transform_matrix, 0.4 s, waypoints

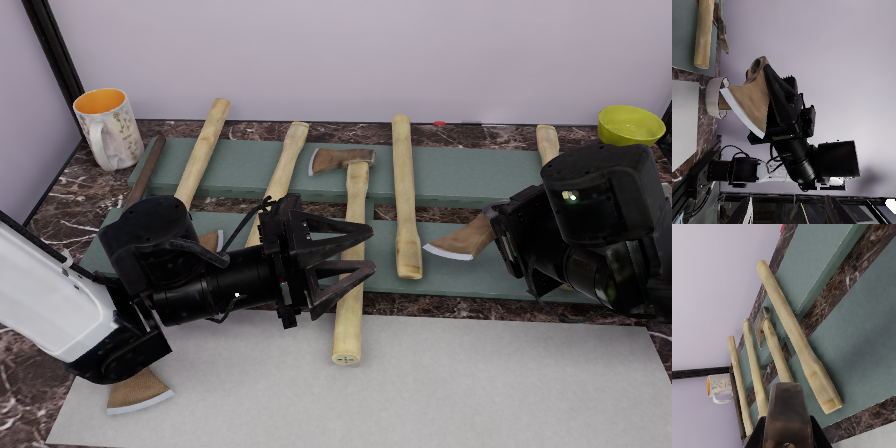R 292 -130 172, 83 29 -48, -34 -42 -84, 23. L 211 25 199, 27 -96 7, 14 11 98, 42. Camera -120 30 562, 71 4 -70, 5 -100 -1
right matrix: 0.448 -0.337 0.828 0.292 -0.857 -0.424 0.291 -0.130 0.254 -0.841 -0.479 0.172; gripper: 0.023
left matrix: 0.952 0.135 0.274 0.211 0.261 0.107 -0.959 0.025 -0.159 0.985 0.067 0.199; gripper: 0.042

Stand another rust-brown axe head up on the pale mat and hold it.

right matrix: 0.265 -0.150 0.953 0.282 -0.962 -0.107 0.250 -0.073 0.065 -0.983 -0.173 0.211; gripper: 0.000
left gripper: 0.043
